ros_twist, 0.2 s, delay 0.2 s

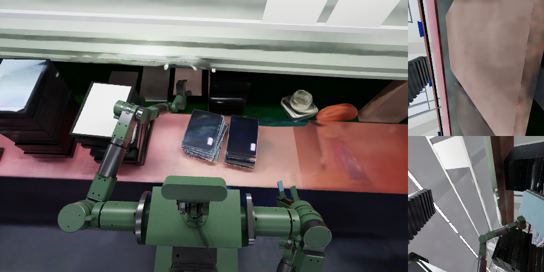R 176 -392 182, 79 29 53, 46 28 -84, 85. L 817 113 43, 86 -9 -50, -51 -1 -86, 86. Camera -100 -15 1176, 46 0 -89, 3 -100 2

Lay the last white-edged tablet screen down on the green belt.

right_twist: {linear: {x: 0.000, y: 0.000, z: 0.000}, angular: {x: 0.00, y: 0.00, z: 0.00}}
right_gripper: {position: 0.086}
left_twist: {linear: {x: -0.055, y: 0.006, z: 0.003}, angular: {x: 0.01, y: -0.01, z: -0.01}}
left_gripper: {position: 0.086}
